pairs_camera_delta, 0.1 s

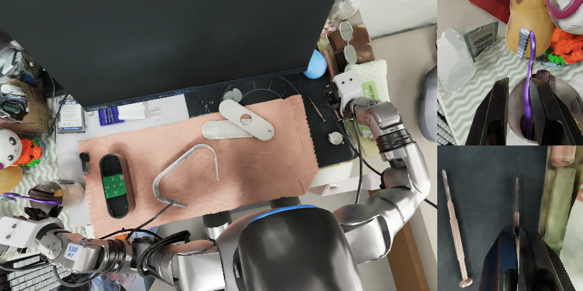R 338 -127 740, -8 -30 95, 93 -37 -4, 4. L -436 155 566, -83 -28 48, 40 -90 18, 17. Camera 743, 0 -8 -100

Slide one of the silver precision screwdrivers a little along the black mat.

R: position x=-6 y=-3 z=-6 rotation rx=+1.0 ry=-0.9 rz=+0.0 grip=-4 | L: position x=+0 y=+0 z=+0 grip=+1
